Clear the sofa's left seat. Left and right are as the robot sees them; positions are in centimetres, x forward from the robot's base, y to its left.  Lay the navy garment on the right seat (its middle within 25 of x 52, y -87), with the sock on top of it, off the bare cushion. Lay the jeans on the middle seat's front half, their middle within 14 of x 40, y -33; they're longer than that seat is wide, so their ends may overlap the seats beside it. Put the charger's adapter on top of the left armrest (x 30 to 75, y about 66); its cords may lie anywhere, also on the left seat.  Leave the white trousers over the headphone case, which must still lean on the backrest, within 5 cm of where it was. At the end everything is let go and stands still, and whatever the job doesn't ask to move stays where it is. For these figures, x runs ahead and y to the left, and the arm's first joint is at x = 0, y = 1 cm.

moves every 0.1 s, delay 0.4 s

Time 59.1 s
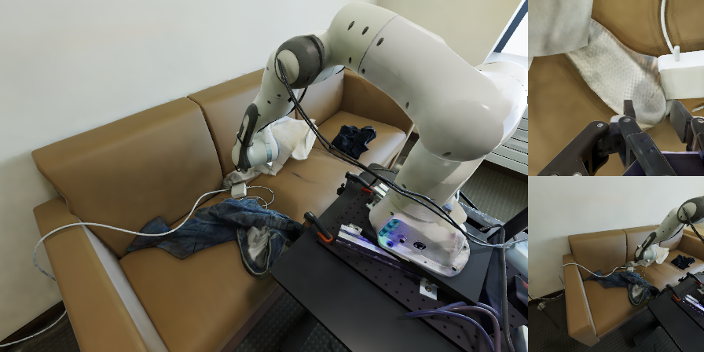C544 R474692459477594526480521404040e530545393

R487543518503498500500
R487538514503498500500
R489528509503498500500
R491520505
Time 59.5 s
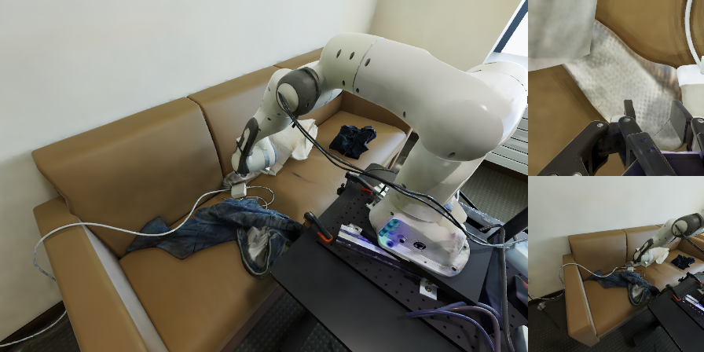C544 R472704465477594525481521404040e532560392

R495514504501500500460
R497511503501501499460
R499511501500501499460
R500512500500501499475
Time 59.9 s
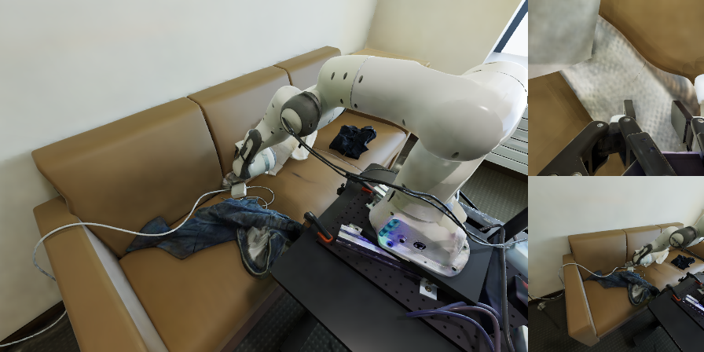C544 R470711468476593526483522404040e535571391

R499510501501500500491
R499508501501500500492
R499506501501500500492
R501507499500500500492
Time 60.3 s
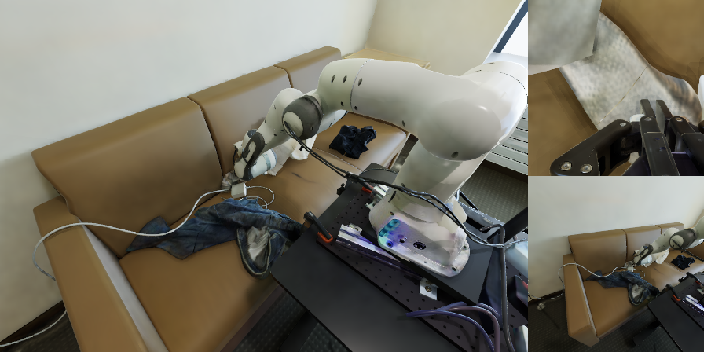C544 R469711468476594526483522404008e536574391

R504509495
R507511493
R508512491
R508512491
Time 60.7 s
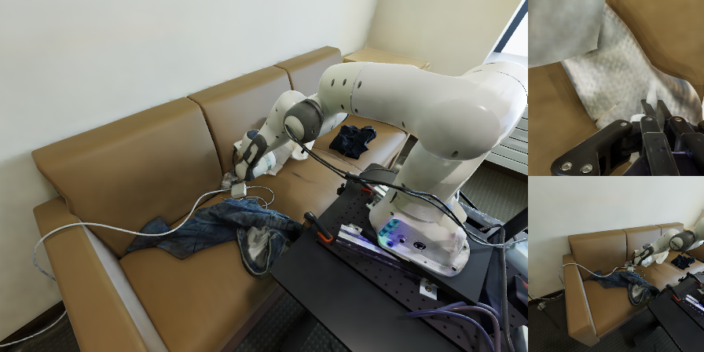C544 R467711471475593528483524404008e537576390

R506498491
R504483492
R502463493
R500444495
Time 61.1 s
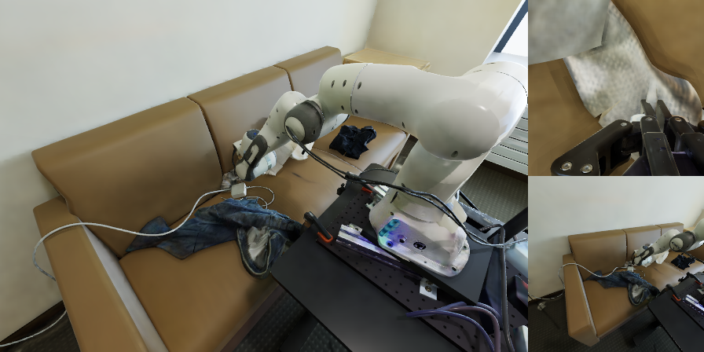C544 R468712470476593528483524404008e537576390

R500425494498500498492
R497428498
R494414500
R491423503
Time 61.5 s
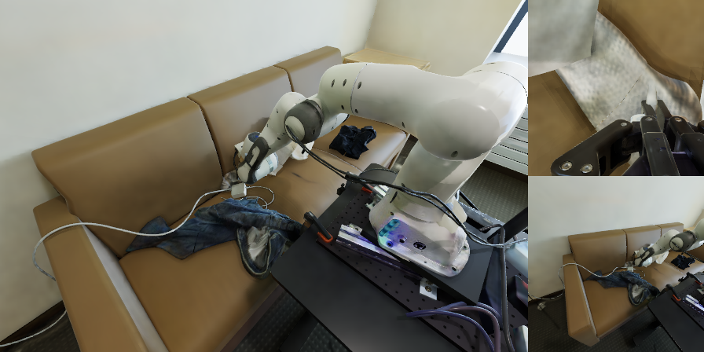C544 R469712468475593528483524405008e537572391

R496413498501501501492
R495425499
R500414495
R498424498
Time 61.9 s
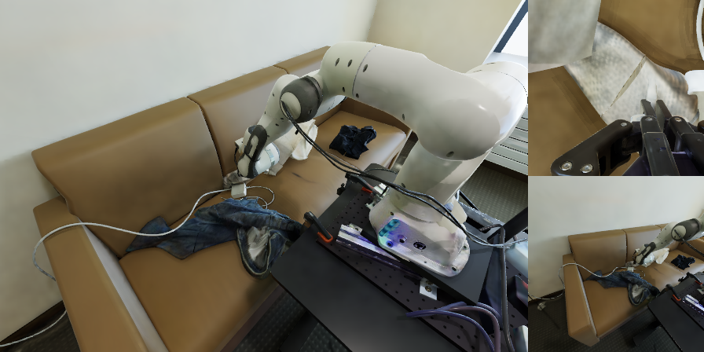C544 R472702465478594525483521404008e534559394

R505412492501501502492
R502422495
R508411490501502502492
R504421495502502502492
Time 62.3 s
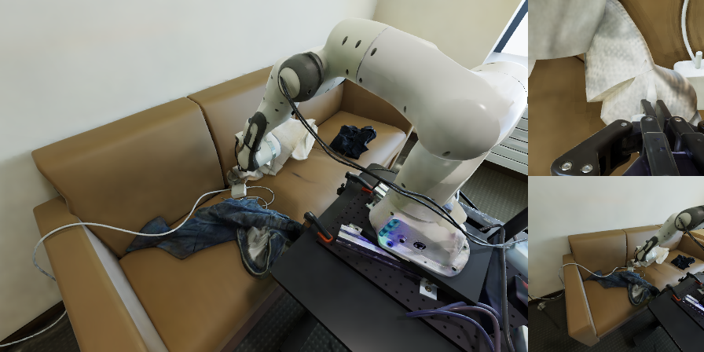C544 R475691462479595523483520404008e532544395

R510411490502502502492
R506422494502502502492
R512412490502502502492
R508423494502502503492
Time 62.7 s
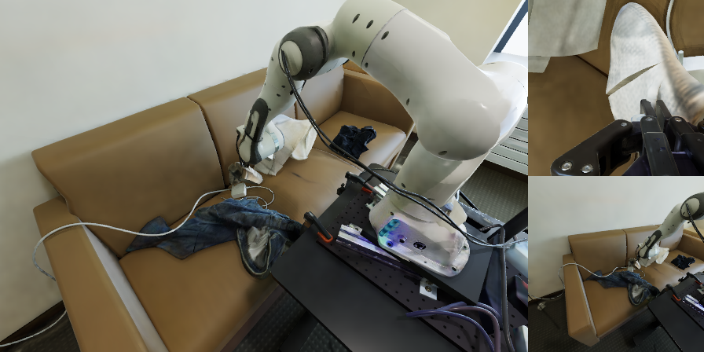C544 R478682459481596522483519403008e532533395

R514413489502502502492
R510424493502502503492
R515414488502503502492
R510425492502502503492
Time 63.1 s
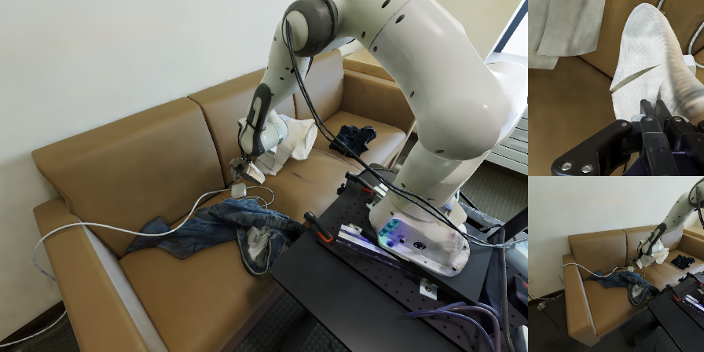C544 R481671455482596521482517403008e534520394

R515415486501503502492
R511426490501502502492
R516416484501503502492
R512426489501503502492
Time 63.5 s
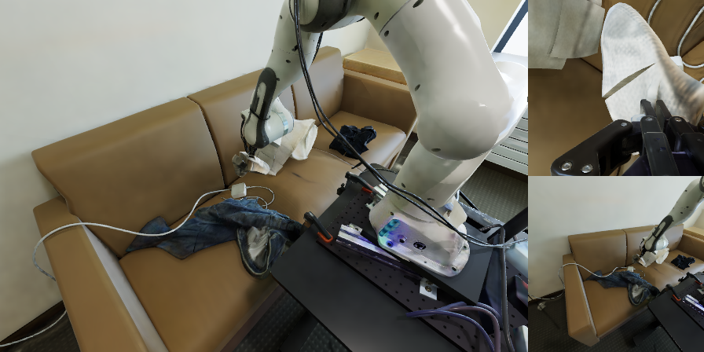C544 R486659451483596520481517403008e537507390

R518416484501503502492
R513428488501502502492
R519418483501503502492
R514429487502502502492
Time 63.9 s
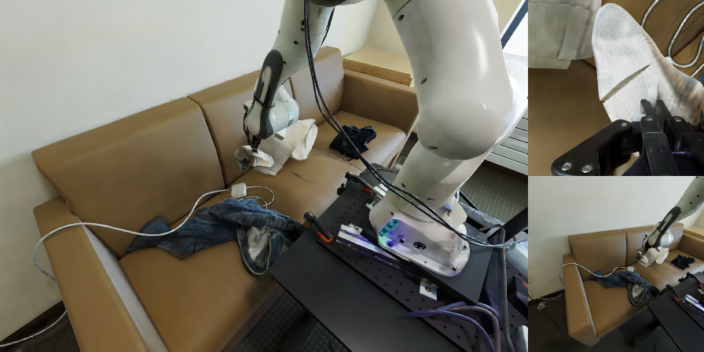C544 R489649448484597519480516403008e541498387

R519419482501503502492
R514430485502502503492
R518420479501503503492
R513431483502502503492
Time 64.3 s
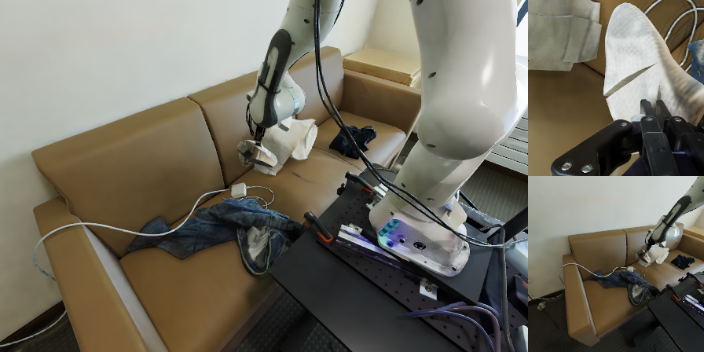C544 R494638445485597518480515403008e546488381

R518421478501503503492
R513432482502502503492
R518422477501502503492
R513434480502502503492
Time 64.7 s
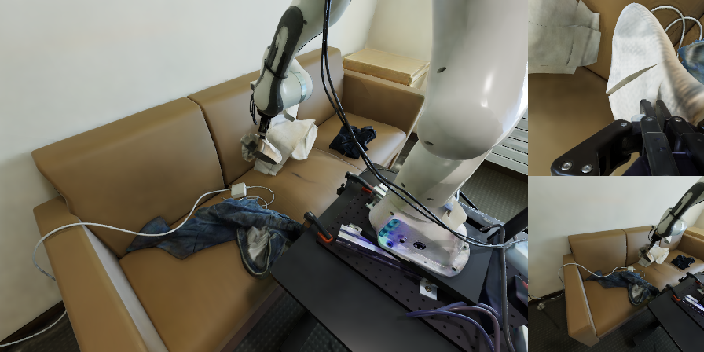C544 R499626441487598516478513403008e553478373

R517425476502502503492
R521417472502502503492
R517427476502501503492
R517429476502501504492
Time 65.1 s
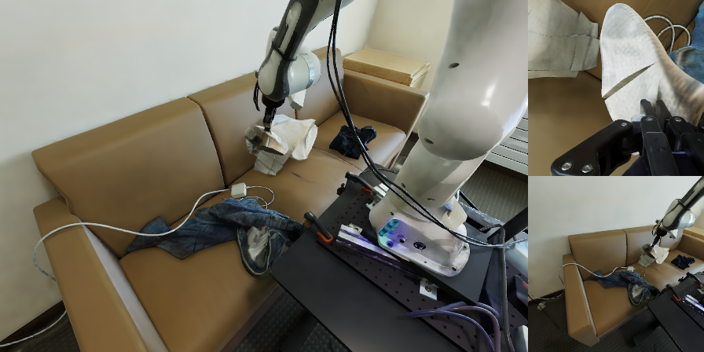C544 R504615437489598515477512403008e561470364

R516434476502501504492
R512448480503500504492
R507458484503500505492
R503467488504500505492
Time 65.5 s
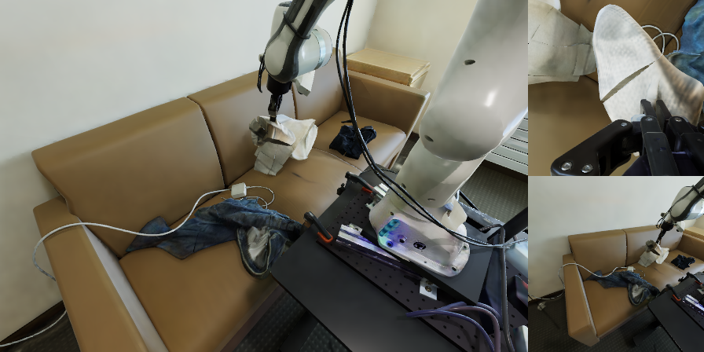C544 R509601433490599513475510404008e570464355

R501473490503500504492
R500474492503500504492
R499473493503499504492
R498472494504499505492
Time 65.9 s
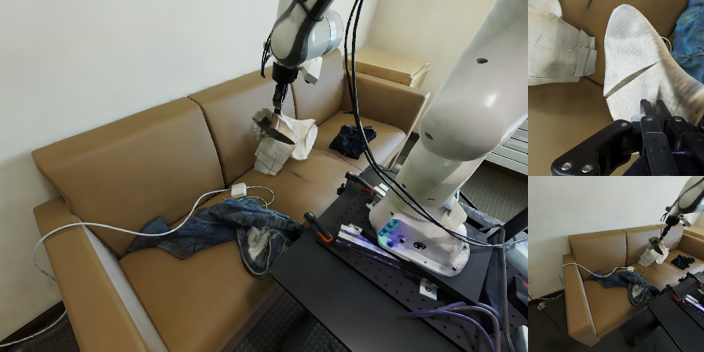C544 R511596431490599513475510404008e575462349

R497472497504499505492
R496473500504500505492
R495476503504500504492
R495482505503500503492
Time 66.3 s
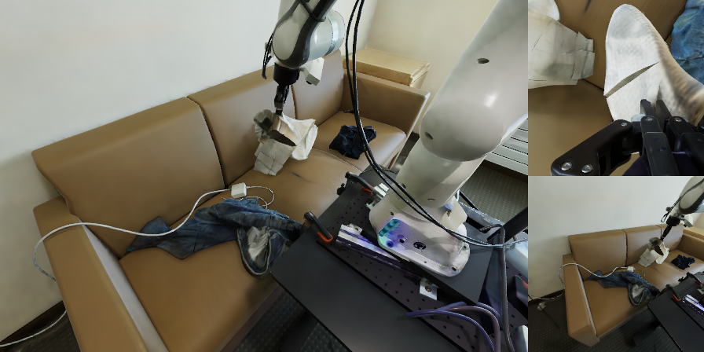C544 R512596429491599512475510404008e577461348

R496490504
R498497503
R499502502
R499504502
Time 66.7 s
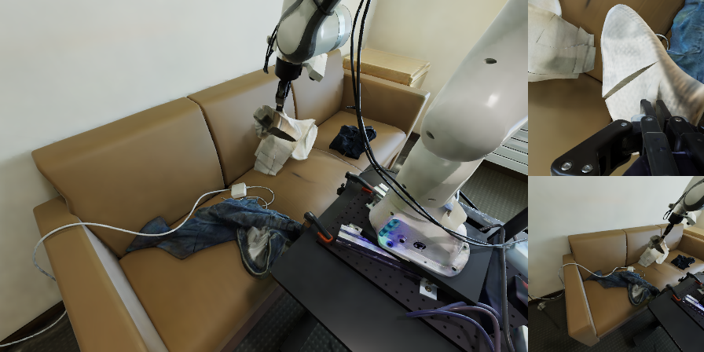C544 R511590428487598516475512404008e580460344

R499504502
R499503502
R499503502
R499503502
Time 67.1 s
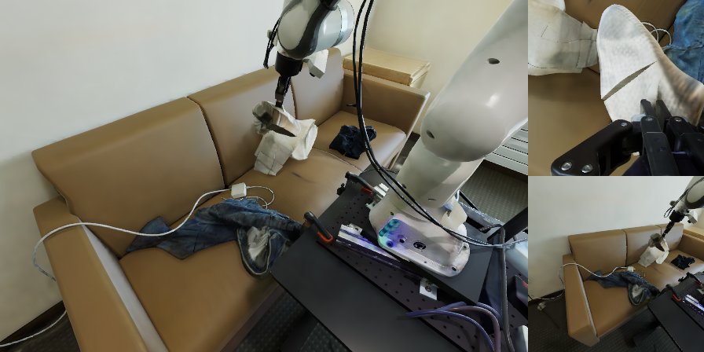C544 R511589428486598516475512404008e582460342

R499503502
R499503502
R498502503
R498501503
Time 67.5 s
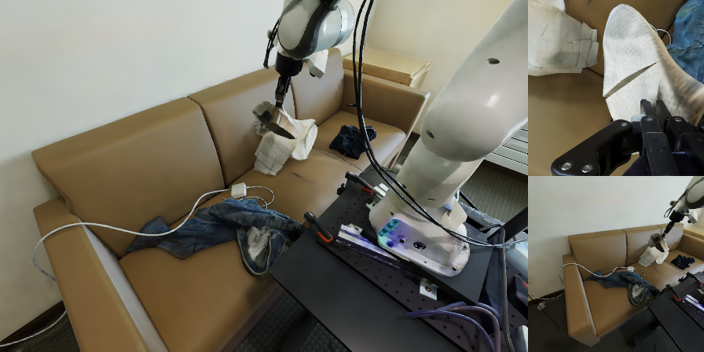C544 R511589428486598516475512404008e581460343

R498499503
R498499503
R498499503
R499499502
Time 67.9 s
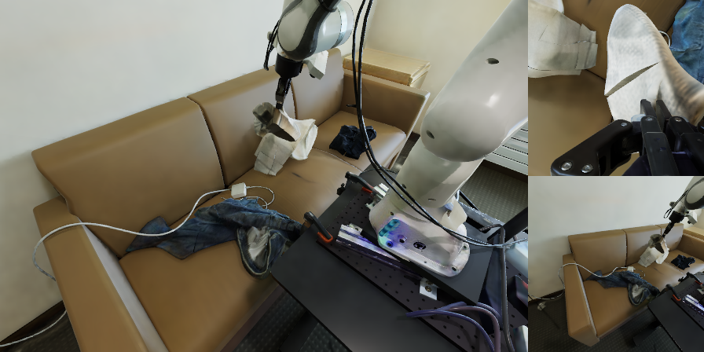C544 R512590428487598516475512404008e581460343

hold
hold
R501500503e499500501
R502500510501499500492e497501505
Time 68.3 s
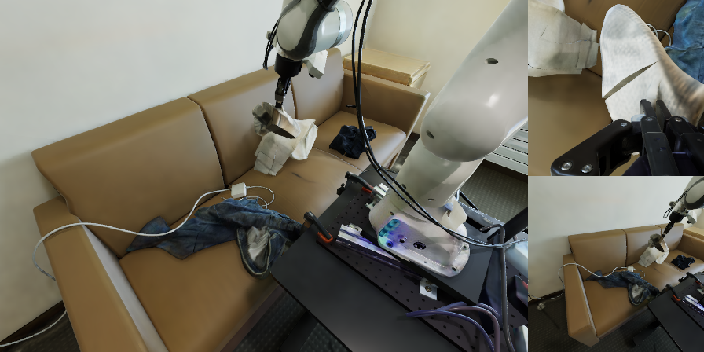C544 R511589429487598516475512404008e581460343

R505500523502497499492e493502510
R510500539503494498492e488503517
R515501555504492497492e483506526
R521503569505490496492e480508534
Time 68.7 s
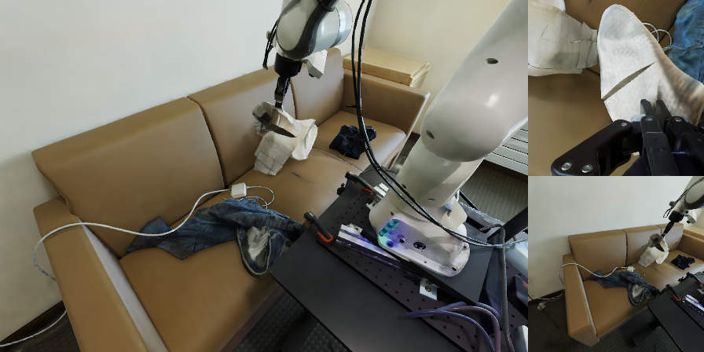C544 R511589429487598516474512404008e580461344

R527506580505488495492e479512542
R534509588505487494492e480515549
R542512595505486493492e483519556
R550515599505485493492e488524561
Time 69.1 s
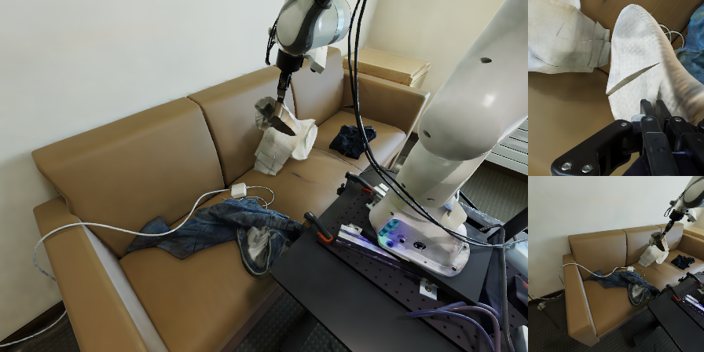C544 R516589445488597519481517403008e577462351

R558518600505484493492e494528564
R566522599505483493492e501532566
R574525597505483493492e508537566
R582527592504483493492e516540565
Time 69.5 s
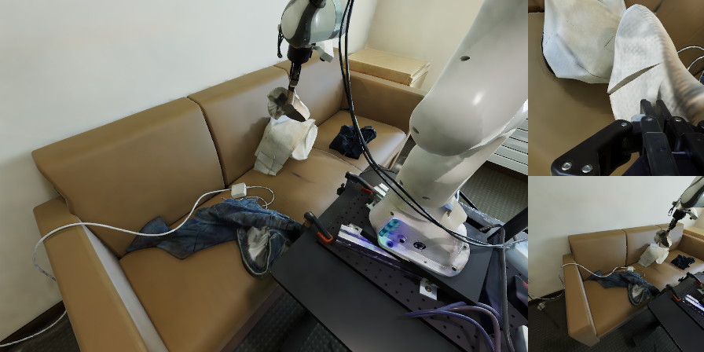C544 R532591472493597524495523403008e574467365

R590529586504483492492e523543562
R595531579504483493492e530546557
R598531570503484493492e535547551
R598531561503485494492e539547545
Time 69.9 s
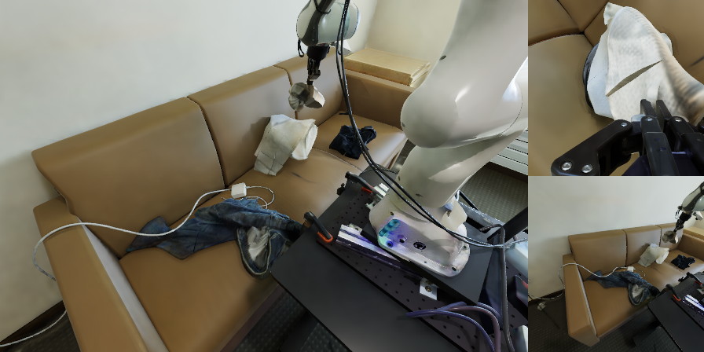C544 R558598500499596527513527405008e576477383

R595530552503486494492e540547538
R590529542503487495492e540544531
R582526534503488495492e538541525
R571522527503489496492e534537519
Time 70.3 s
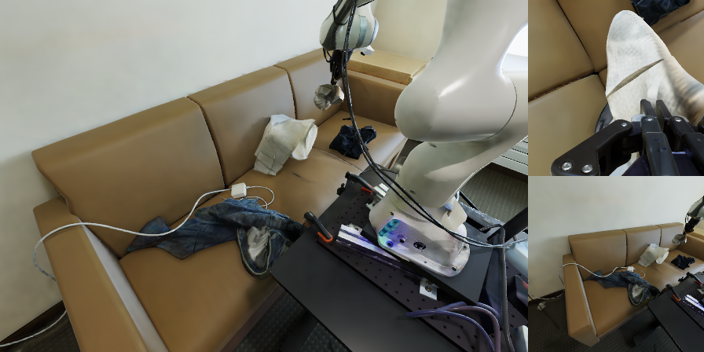C544 R587607517504596529528527408008e584488396

R558518522503491497492e529531514
R543512518503492498492e523525510
R526506514502494500492e516517506
R510501511502496501492e509510503
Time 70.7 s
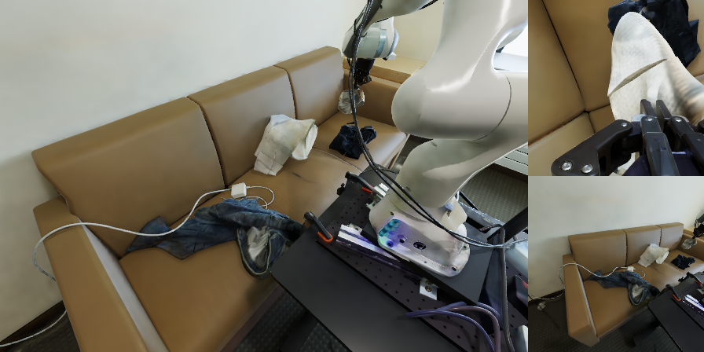C544 R617616526508595531540525412008e595499404

R500497509502497501492
R495495507502497502492
R495495505501497502492
R496495504501497501492
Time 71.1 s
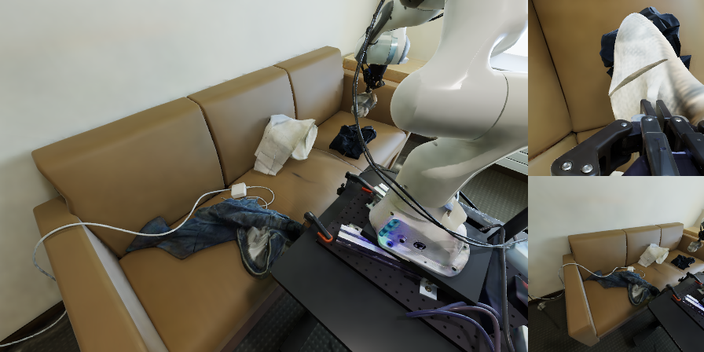C544 R630621529509594532544525414008e601506407

R498496503
R498497502
R499498501
hold
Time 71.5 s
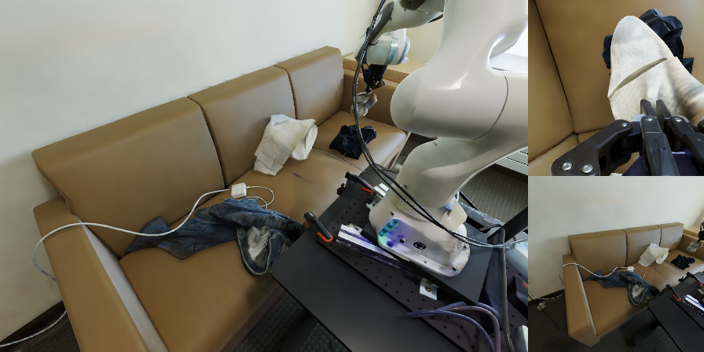C544 R629621530509594533545525415008e601506407

hold
hold
hold
hold
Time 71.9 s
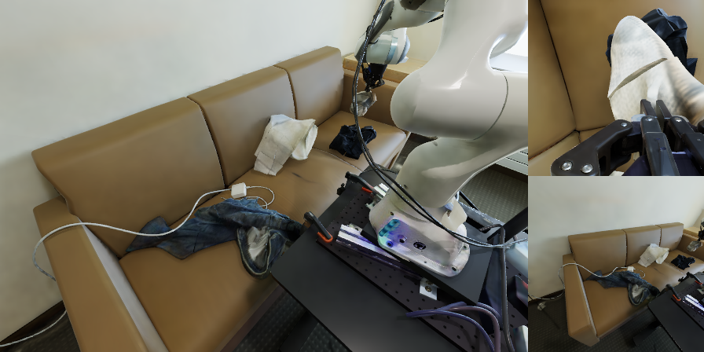C544 R629620531507594533546526415008e602507407

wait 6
R500511502501500500492
R501522505
R502536508503500500492
R503547513505500499492
R504551516506500499492
R504553518506500499492
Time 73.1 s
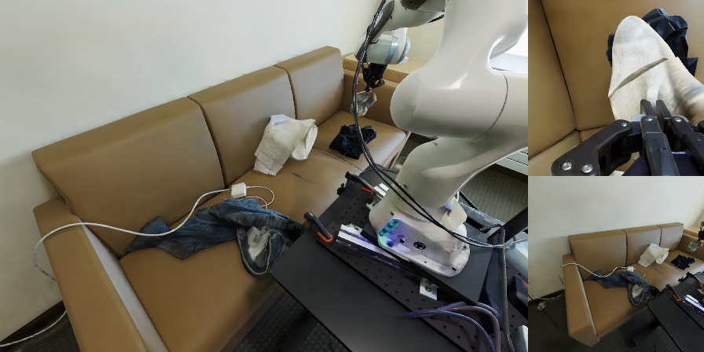C544 R629621530507594533546526415008e602508408

R504552519506500499492
R504550521506500499492
R504535518505500499492
R504535518505500499492
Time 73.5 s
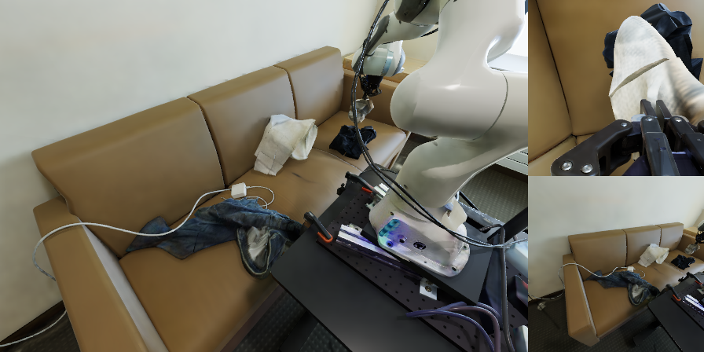C544 R629635532508593535546528416008e603516411

R503536519505500499492
R503542519506500499492
R503534517505500499492
R502538516505500499492
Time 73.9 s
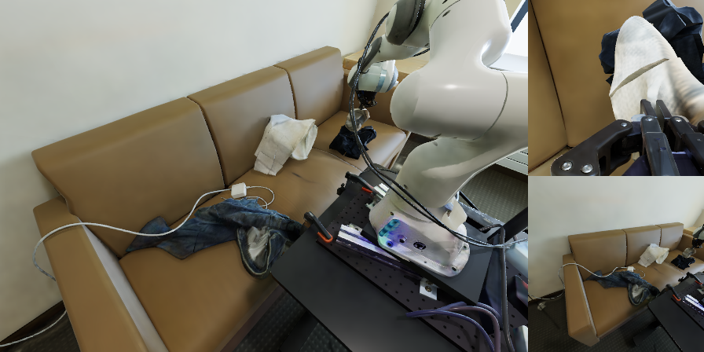C544 R630648534508592538546530417008e603529414

R502540516505500499492
R502534515505500499492
R501535513505500499492
R500536511504500499492
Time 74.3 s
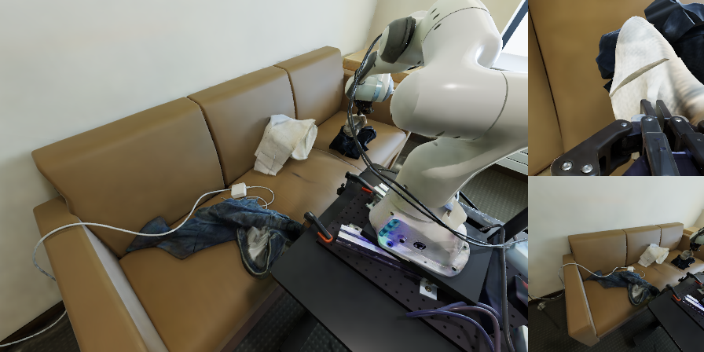C544 R630659537509591540546532417008e604541415

R500534510504500500492
R499533509
R499523508
R499513507
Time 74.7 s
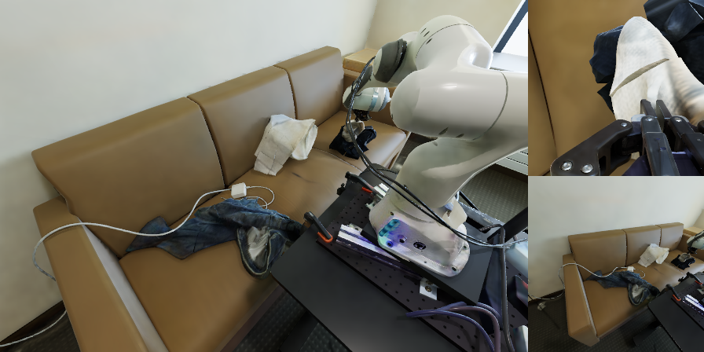C544 R631669538509590542546533418008e604554414

R499505506502500500526
R499501505501500500526
R498500504500500500526
R498500502500500500516
